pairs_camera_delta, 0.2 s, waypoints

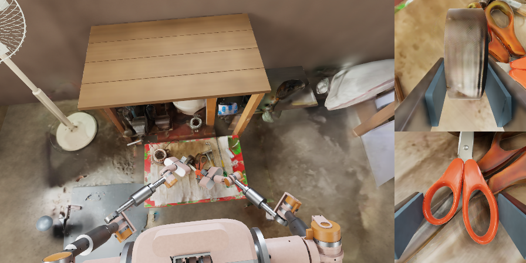R 27 280 1545, -48 4 88, 61 -70 36, 65. L -74 201 1527, 35 -3 94, 81 52 -29, 29. Camera 1516, -2 -48 -88

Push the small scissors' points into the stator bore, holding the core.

R: position x=-2 y=+2 z=+8 rotation rx=+1.9 ry=-1.8 rz=+1.0 grip=-5 | L: position x=+1 y=+0 z=+0 rotation rx=-0.4 ry=+0.2 rz=+0.2 grip=-5
